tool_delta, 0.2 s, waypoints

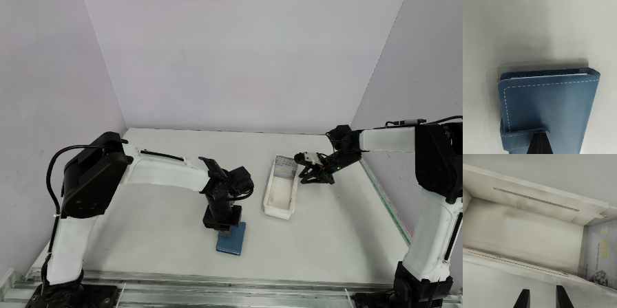R 268 584 558, -64 76 10, 5 -9 99, 20. L -1 630 378, 17 99 -2, 97 -17 -20, 0. Camera 664, 1 65 76, 100 -2 0

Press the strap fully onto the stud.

R486552477489507512505 L496492504504498500500
